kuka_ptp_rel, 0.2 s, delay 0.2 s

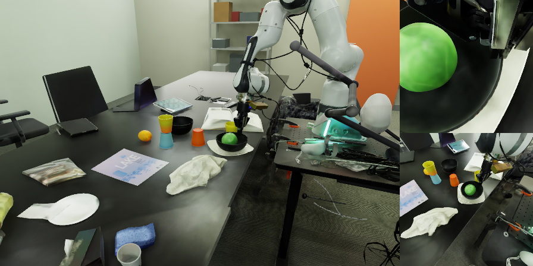R joints -23 31 18 -146 36 176 -27, 425 -28 68, 6 20 -98, -31 -93 -21, 3. Camera 98 1264 614, 37 -85 -38, -92 -39 -1

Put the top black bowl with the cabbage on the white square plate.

PTP_REL {A1 0.06, A2 -0.03, A3 -0.06, A4 0.03, A5 -0.02, A6 -0.06, A7 0.04}
GRIP(0.0)
